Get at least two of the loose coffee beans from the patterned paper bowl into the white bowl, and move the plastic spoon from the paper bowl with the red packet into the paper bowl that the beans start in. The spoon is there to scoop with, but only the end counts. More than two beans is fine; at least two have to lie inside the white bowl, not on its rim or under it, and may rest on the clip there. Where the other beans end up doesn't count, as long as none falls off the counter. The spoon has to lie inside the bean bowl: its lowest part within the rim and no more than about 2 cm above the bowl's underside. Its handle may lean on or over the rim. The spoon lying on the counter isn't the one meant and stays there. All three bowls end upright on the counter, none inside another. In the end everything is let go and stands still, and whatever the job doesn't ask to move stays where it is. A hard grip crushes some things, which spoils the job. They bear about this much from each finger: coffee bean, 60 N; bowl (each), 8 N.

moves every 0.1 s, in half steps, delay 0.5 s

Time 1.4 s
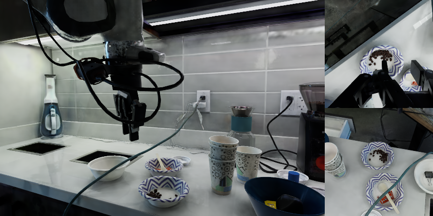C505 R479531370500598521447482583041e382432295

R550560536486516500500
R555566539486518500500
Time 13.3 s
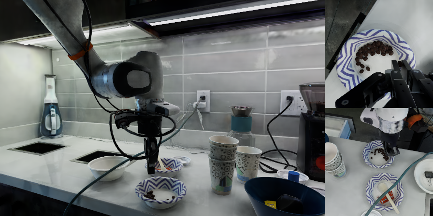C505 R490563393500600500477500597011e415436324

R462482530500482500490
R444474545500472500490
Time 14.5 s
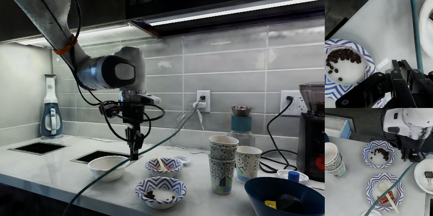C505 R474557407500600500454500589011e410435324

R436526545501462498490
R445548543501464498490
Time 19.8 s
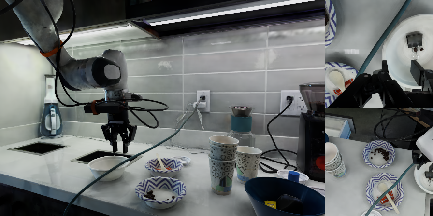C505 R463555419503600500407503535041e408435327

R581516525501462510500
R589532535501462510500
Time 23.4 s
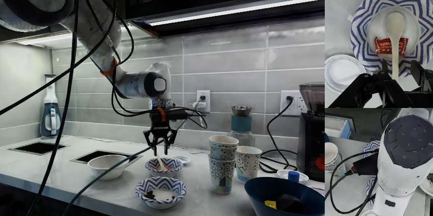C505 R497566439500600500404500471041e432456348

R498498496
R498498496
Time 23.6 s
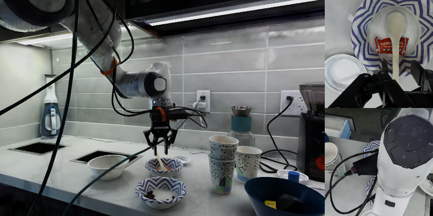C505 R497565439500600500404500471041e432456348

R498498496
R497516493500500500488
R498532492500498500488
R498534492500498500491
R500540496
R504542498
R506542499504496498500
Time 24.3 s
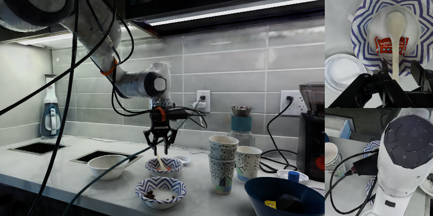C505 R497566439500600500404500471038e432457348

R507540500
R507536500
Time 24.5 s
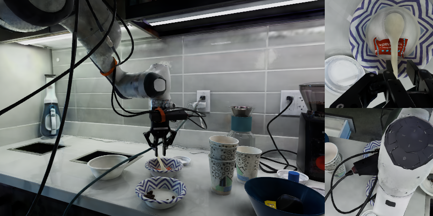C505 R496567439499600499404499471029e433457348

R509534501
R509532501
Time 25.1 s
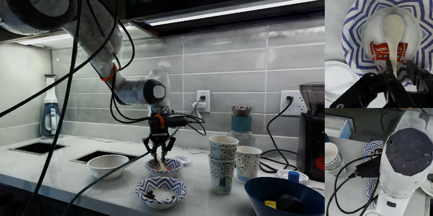C505 R495572438499600498405499470029e433458349

R508520498
R508518498
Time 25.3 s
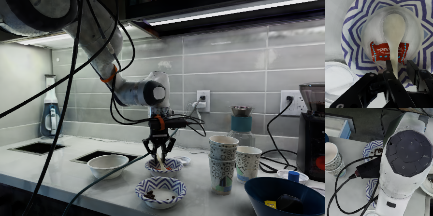C505 R495574438499600499405499470029e434459349

R508518498
R506516499
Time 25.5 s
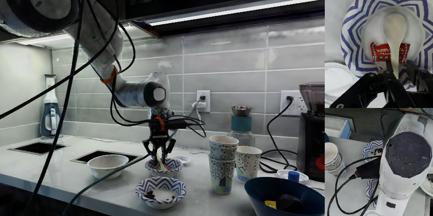C505 R495574438499600499405499470029e434459349

R504512498
R501508498
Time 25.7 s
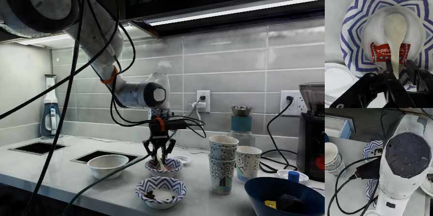C505 R495575438499600499405499470029e434459349

R499504497
hold
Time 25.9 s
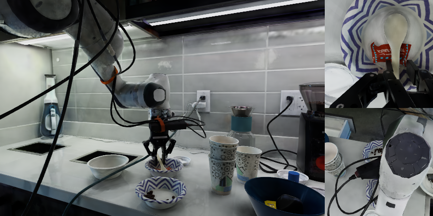C505 R496575438500600499405499470029e434459349

hold
hold
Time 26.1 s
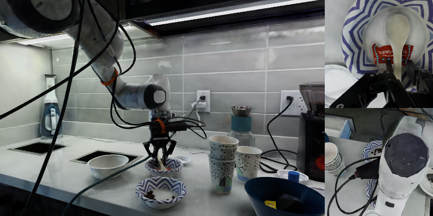C505 R496576438500600500405500470029e434459349

R498502499500500500472
R498502499500500500472
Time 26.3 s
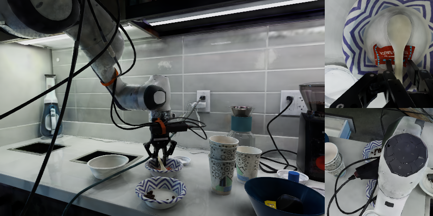C505 R497577438500600500405500469029e434459349

R500500500500500500475
R504494505500502500485
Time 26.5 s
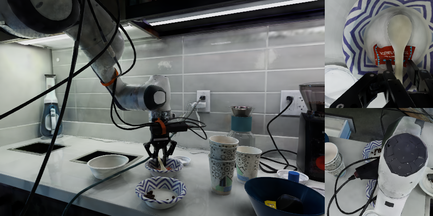C505 R497577438500600500405500469029e434459349

R506494506501502498488
R506494506501502498488
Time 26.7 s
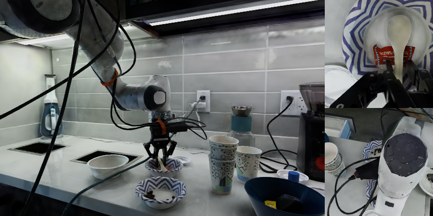C505 R496577438500600500405500469027e434459349

R506494506501502498488
R506494506
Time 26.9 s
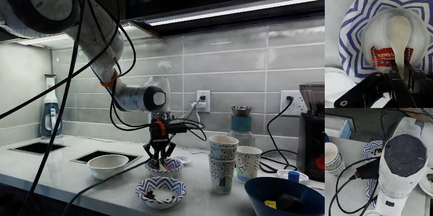C505 R496578437500600500405500469014e434459349

R506494506
R506494506
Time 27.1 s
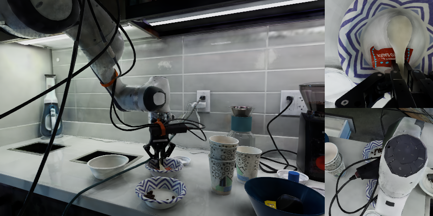C505 R496578437500600500405500469012e434459349

R504494505
R502488504
R499484502
R500462493
R501442484
R500418469
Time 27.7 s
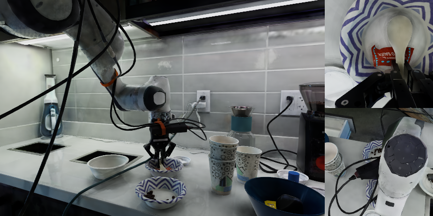C505 R496577438500600500405500469012e434459349

R498400454
R492422457496498507490
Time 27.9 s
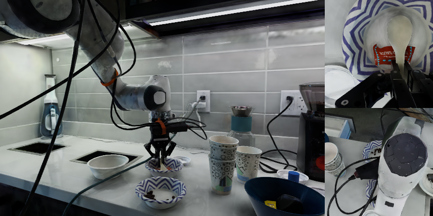C505 R497576438501600501405501469012e434459349

R485448464496498507490
R476478473496496510490
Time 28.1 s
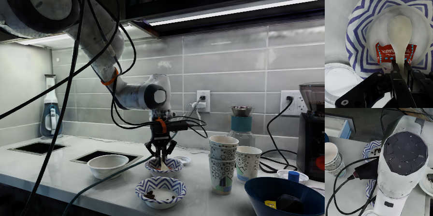C505 R498575439501600501405502469012e434459349

R471496479496496510490
R469502481496496510490
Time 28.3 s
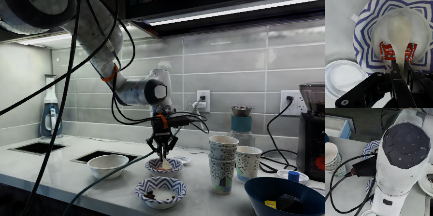C505 R499570438503600502405503470012e433457348

R471500482496496510490
R476496485497496508490
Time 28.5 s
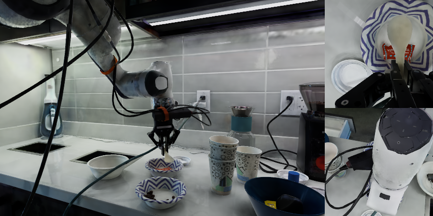C505 R501563436504600501404504471012e432454346

R483492489
R488492493
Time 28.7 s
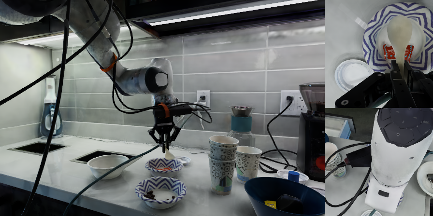C505 R502561435504600501404504471012e431454345

R493494496
hold
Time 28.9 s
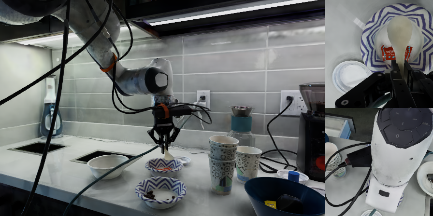C505 R501562435503600500404503471012e431454345

hold
hold
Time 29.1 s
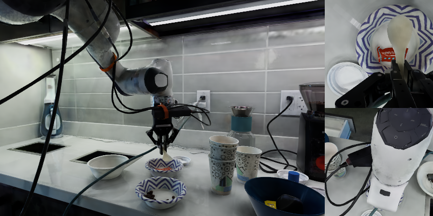C505 R499562434501600500405500470012e431453345

R503502502
R502502504
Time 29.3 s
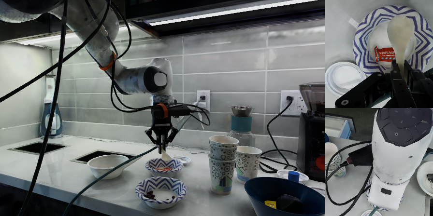C505 R498562433500600499405500469012e431453344

R502502504
R502502504
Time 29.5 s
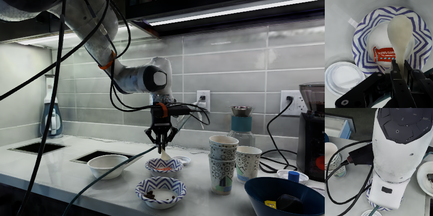C505 R498561433500600499405500469012e431452344

R502502504
R502502504
R502502504
R518502483501508498490
R534502465501516498490
R552504443501526498490
R562504431501532498490
R560502431501532498490
R548500426502534497490
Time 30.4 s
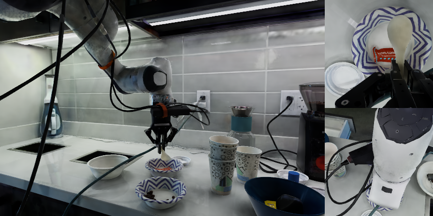C505 R498561433500600499405499469012e431452343

R537500419502536497490
R527500420502534497490
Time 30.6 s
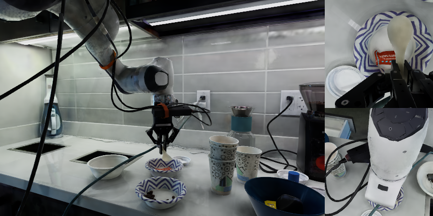C505 R500561430499600499404499472012e431452343

R498498416500536496490
R473498415500536496490
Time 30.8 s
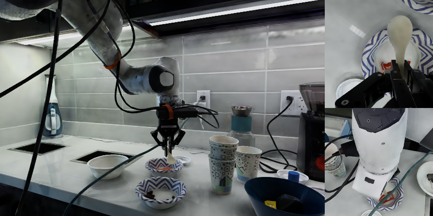C505 R505562425499600499402498479012e433452341

R457498421500534496490
R440502427500534496490
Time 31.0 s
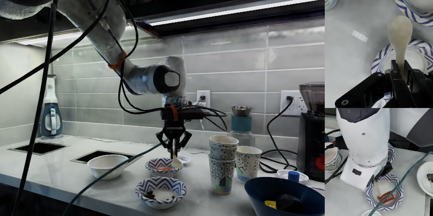C505 R510563420498600500401498486012e433452340

R433506434500532496490
R433510444502530497490
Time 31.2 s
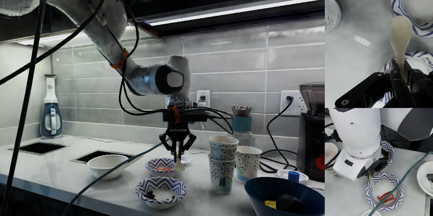C505 R512563414498600500400498494012e433450338

R451520458502522497490
R468526468503514495490
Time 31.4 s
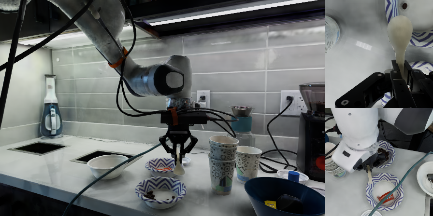C505 R511564408498600499400498503012e431448335

R483528478501508494490
R489526484500506496490
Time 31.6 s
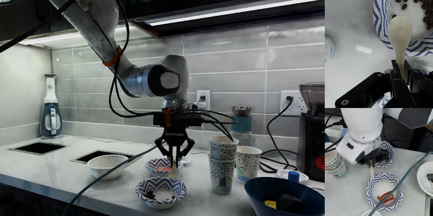C505 R507565403498600499401498510012e428445333

R493520489500506496490
R499516494500506496490
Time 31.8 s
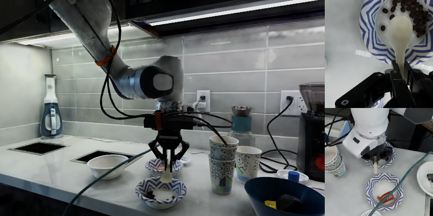C505 R502566399498600499402498517012e425443330

R502516497500504496490
R504518498500504496490
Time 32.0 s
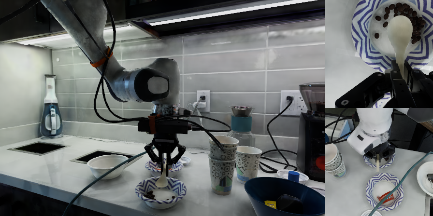C505 R500569397498600500402498519012e425442330

R505522496500504496490
R506520499500504496490
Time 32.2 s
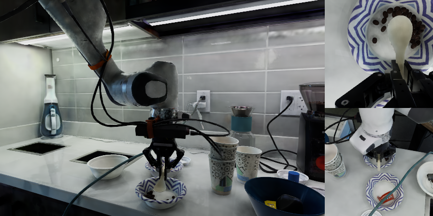C505 R499571396498600500402498519012e424442329

R507514500
R508510503
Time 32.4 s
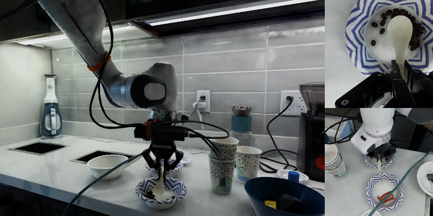C505 R498572395498600500402498519012e425442329

R508506503
R508504503
